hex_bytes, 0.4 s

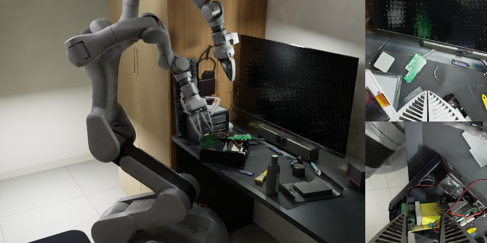R 107 699 1760, 37 85 -39, 86 -15 48, 47. L 236 480 1917, 30 95 5, 62 -16 -77, 0. Camera 818, 0 34 94, 100 0 0

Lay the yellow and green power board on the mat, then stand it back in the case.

80D84884E7FF7FC802F3B800800800800800800FFF
